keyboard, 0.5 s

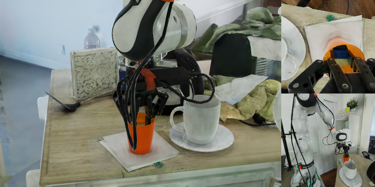R 2 432 829, 0 100 0, -94 1 -35, 32. Camera 498, 0 38 93, 100 0 0

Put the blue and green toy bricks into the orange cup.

> r1 z15
